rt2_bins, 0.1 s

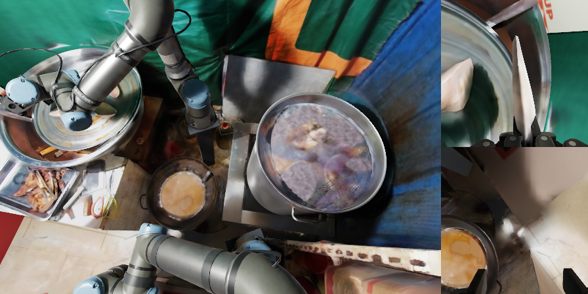R -428 -242 832, 1 0 -100, -90 -43 -1, 76. L -612 538 1009, -36 65 -67, -37 56 74, 10. Camera -84 -218 1749, 12 34 -93, 94 -33 0

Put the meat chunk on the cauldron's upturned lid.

0 128 128 128 128 128 128 33 142 150 117 128 128 118 254
